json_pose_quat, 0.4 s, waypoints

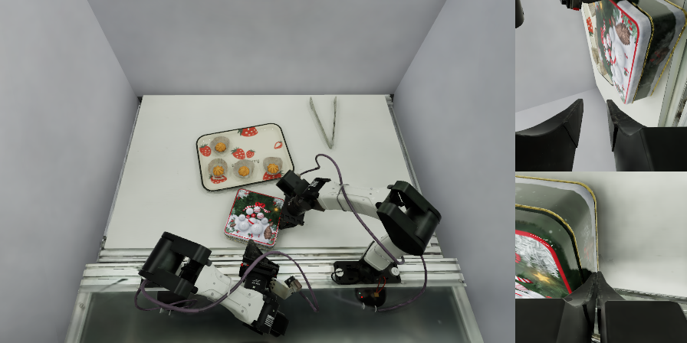R 155 -43 30, 9 28 -95, -28 -91 -30, 0. L 54 59 127, 92 -23 -31, -29 12 -95, 24. Camera -169 45 952, 50 -1 -86, -1 -100 0
{"right": {"position": [0.155, -0.043, 0.030], "rotation": [0.149, -0.978, 0.146, -0.022], "gripper": 0.000}, "left": {"position": [0.054, 0.059, 0.127], "rotation": [0.371, -0.483, 0.650, -0.454], "gripper": 0.024}}

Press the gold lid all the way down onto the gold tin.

{"right": {"position": [0.157, -0.039, 0.034], "rotation": [0.154, -0.977, 0.148, -0.023]}}
